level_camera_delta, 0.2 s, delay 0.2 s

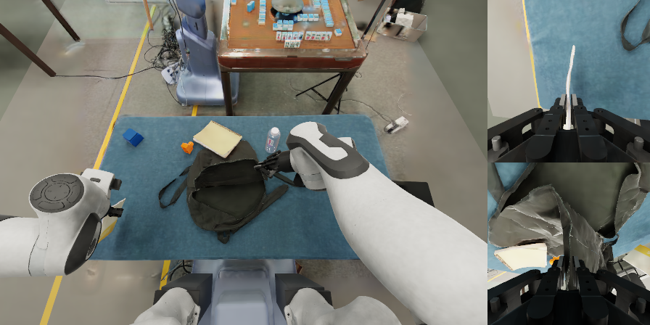R 53 688 275, -73 67 13, -43 -30 -85, 10. L -450 617 95, -40 91 4, 91 41 -11, 5. Camera 890, -1 92 39, 100 1 0

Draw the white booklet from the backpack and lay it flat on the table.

R500500500500500500490 L531561495503498520495
